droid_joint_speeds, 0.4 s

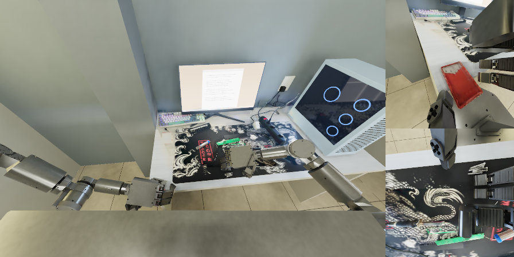R joints -81 72 -119 103 70 -62 103, 388 -244 37, 4 -28 -96, -59 -78 21, 59, tips -60 -58 142, -74 -124 141, -51 -145 139, -5 -90 65. L joints -138 -50 -135 -94 -40 -40 51, 275 165 22, 43 8 -90, 27 -96 4, 76, tips -58 70 137, -73 154 129, -51 180 130, -11 105 32. Torso joints 37. Base. Camera 57 -1 696, 69 -1 -72, 0 -100 1

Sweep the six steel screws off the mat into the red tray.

[0.00, 0.00, 0.00, 0.00, 0.00, 0.00, 0.00, 0.51, 0.000, 0.000, 0.000, 0.000, 0.000, 0.000, 0.000, 0.000, 0.000, 0.000, 0.000, 0.000, 0.03, -0.02, 0.00, 0.05, 0.00, -0.01, 0.00, 0.46, 0.000, 0.003, -0.002, 0.002, -0.004, -0.001, 0.001, -0.002, 0.000, 0.000, 0.000, 0.000, 0.000, 0.000, 0.000, 0.000]
